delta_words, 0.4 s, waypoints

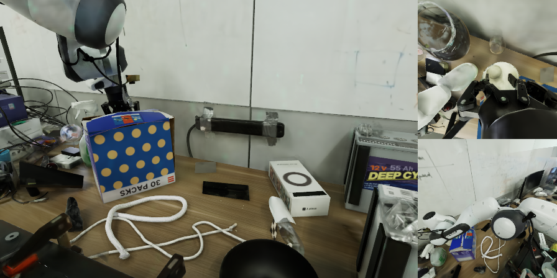R -331 291 934, 6 98 19, 99 -3 -11, 55. Camera 448, -1 36 93, 100 3 0

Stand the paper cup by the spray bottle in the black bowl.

R right 4 up 26 near 13 tipnear 1 cw 1 close 1
